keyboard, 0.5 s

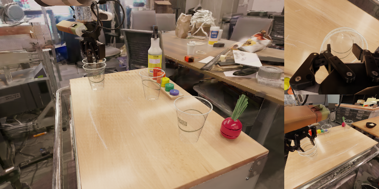R -197 232 710, 0 100 -2, -74 2 67, 54. Camera 343, -1 46 89, 100 2 0

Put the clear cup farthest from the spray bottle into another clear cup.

> f6 x1
